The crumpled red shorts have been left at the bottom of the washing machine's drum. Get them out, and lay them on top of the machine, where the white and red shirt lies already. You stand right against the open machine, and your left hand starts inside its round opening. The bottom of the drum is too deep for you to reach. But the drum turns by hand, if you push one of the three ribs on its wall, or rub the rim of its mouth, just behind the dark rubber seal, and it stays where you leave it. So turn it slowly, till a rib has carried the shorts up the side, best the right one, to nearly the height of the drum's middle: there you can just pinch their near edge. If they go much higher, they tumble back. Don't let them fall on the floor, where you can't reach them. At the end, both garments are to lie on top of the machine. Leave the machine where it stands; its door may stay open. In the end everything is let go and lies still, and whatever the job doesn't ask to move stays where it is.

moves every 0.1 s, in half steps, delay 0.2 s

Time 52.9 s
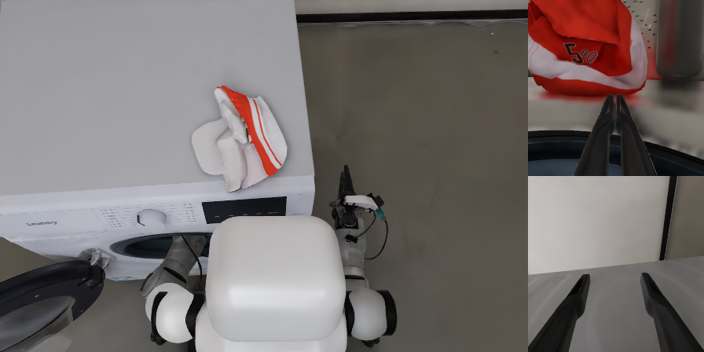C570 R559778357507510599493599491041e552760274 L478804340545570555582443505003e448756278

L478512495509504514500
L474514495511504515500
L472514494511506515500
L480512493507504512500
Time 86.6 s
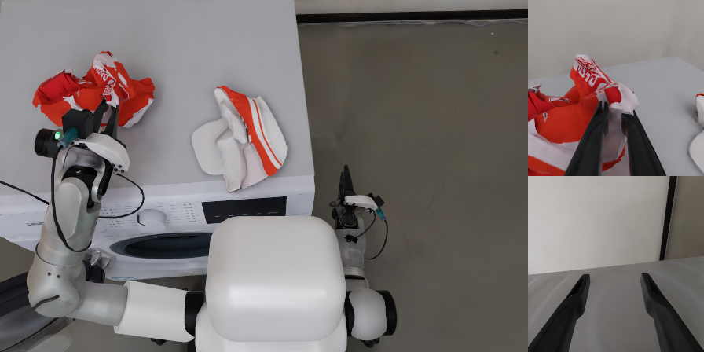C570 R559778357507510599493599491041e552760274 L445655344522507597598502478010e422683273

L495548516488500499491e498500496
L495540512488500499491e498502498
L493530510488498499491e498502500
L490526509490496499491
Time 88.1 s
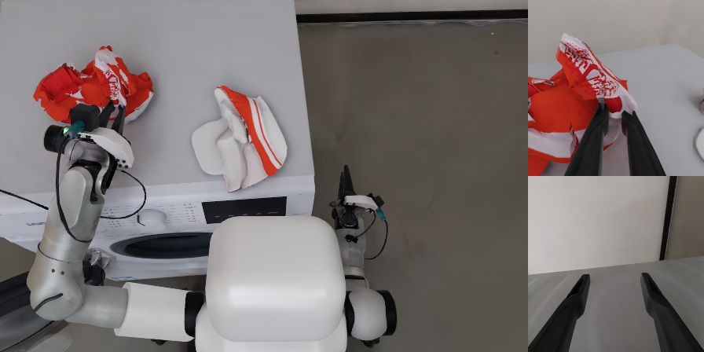C570 R559778357507510599493599491041e552760274 L445658347522514597597499478010e424681272

L500502500498500500525
L500502500498500500506
hold
hold
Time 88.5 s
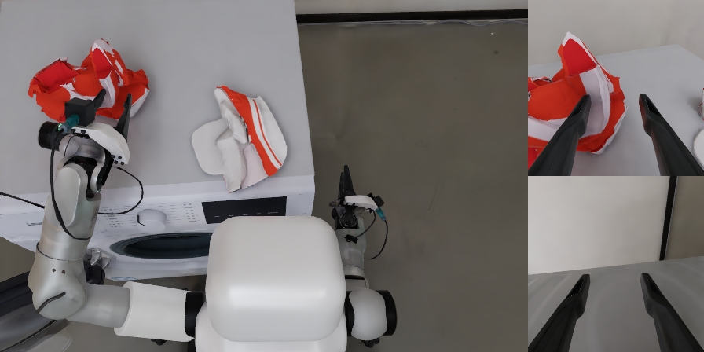C570 R559778357507510599493599491041e552760274 L445657347523514596597499477040e425680272

hold
L493474474510500497500
L487448449518500495500
L486434435524500495500
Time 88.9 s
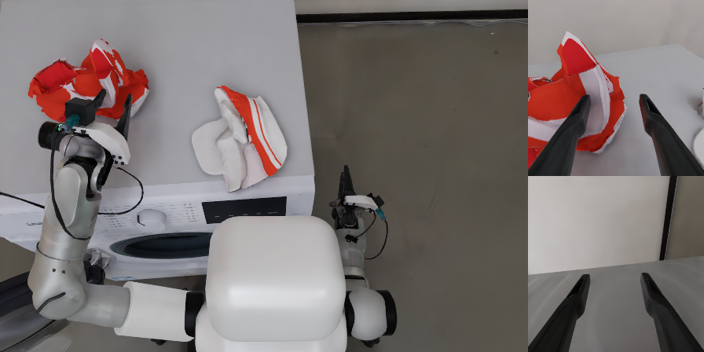C570 R559778357507510599493599491041e552760274 L444656345523512597597499477041e424680271

L488434435524500495500
L486434433524500495500e489514489
L484434433526500495500e491512490
L483442437524500493500
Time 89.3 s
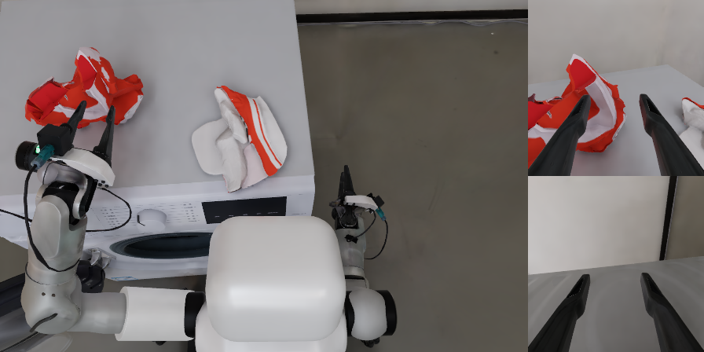C570 R559778357507510599493599491041e552760274 L442642331523495597597500477041e422682267

L484440431526500495500
L492462456516500495500
L497488486
hold
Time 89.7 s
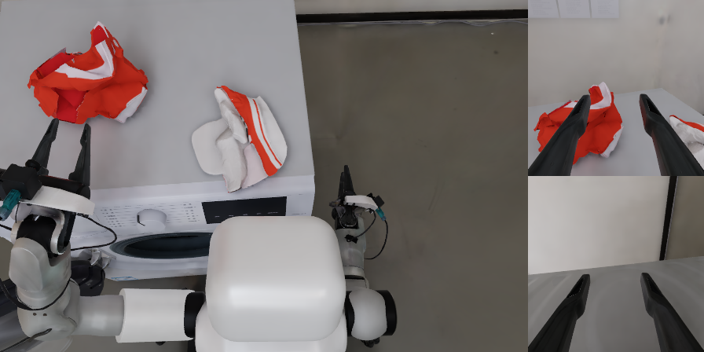C570 R559778357507510599493599491041e552760274 L439632320522480595597499477041e421683265

hold
hold
hold
hold
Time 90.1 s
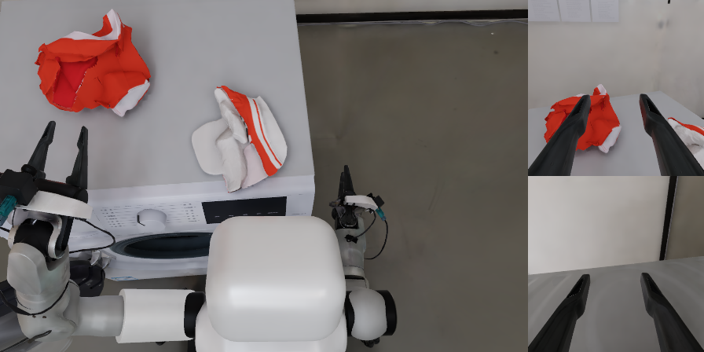C570 R559778357507510599493599491041e552760274 L439632320522480595597499477041e421683264

hold
hold
hold
hold
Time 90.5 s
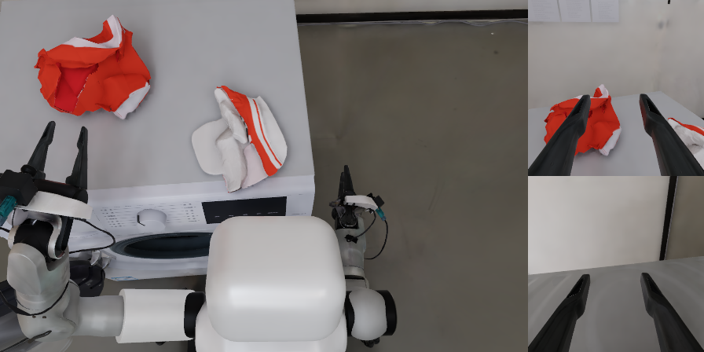C570 R559778357507510599493599491041e552760274 L439632320522480595597499477041e421683264

hold
hold
hold
hold
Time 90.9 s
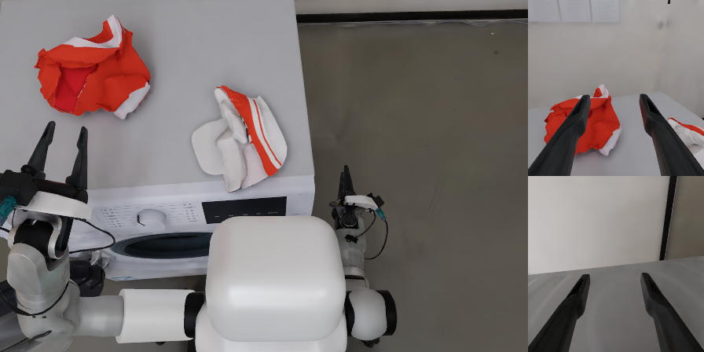C570 R559778357507510599493599491041e552760274 L439632320522480595597499477041e421683264

done
